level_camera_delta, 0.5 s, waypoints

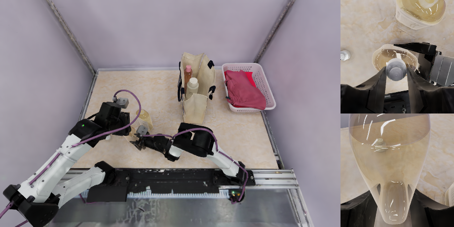R -227 805 315, -93 3 38, 38 1 93, 47. L -232 674 314, 14 80 59, 98 -4 -17, 30. Camera 854, -3 86 50, 100 3 0

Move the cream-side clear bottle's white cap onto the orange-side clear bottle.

R500500500500500500455 L503506499500524505470
